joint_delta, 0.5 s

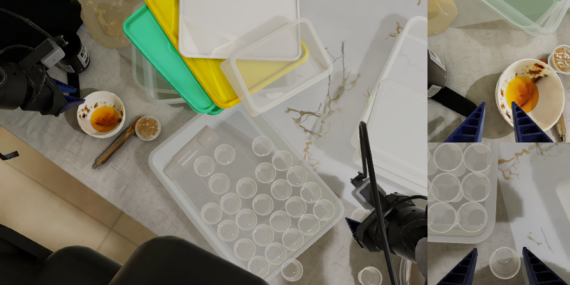R joints -30 -74 30 -110 -86 63 -126, 360 -234 85, 17 44 -88, 94 -35 1, 53. L joints 13 58 19 -103 88 67 119, 324 391 75, 44 -41 -80, -41 -88 22, 33. Camera 147 -19 1065, 21 10 -97, 44 -90 0

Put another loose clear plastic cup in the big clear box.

R527495491555457496385501 L500500500500500500500499
